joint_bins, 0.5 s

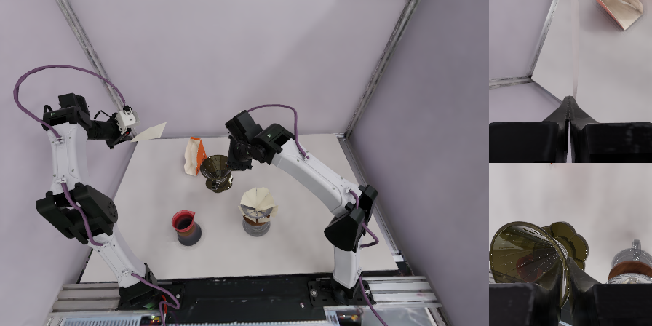R joints 46 111 121 -60 6 46, 328 49 268, 53 40 -75, 9 -90 -42, 5. L joints 22 112 126 -71 39 84, 457 413 288, 64 -43 -64, -77 -42 -49, 0. Camera -118 1 808, 65 0 -76, -2 -100 -1

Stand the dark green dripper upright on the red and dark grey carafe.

156 134 131 128 146 149 0 128 128 128 128 128 128 0
